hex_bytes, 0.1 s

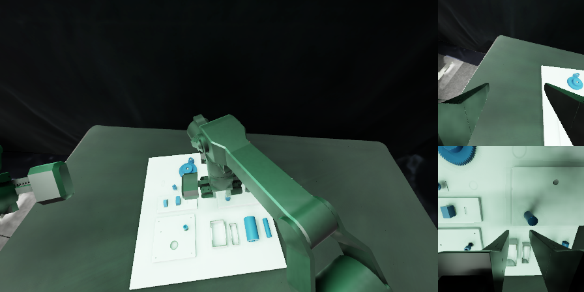R 1 479 218, 1 100 1, 99 -1 12, 28. L -354 318 176, -18 68 71, 97 0 25, 78. Camera 558, -1 78 63, 100 1 0

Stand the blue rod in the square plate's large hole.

82984C81B800800800A16800800800800800800131
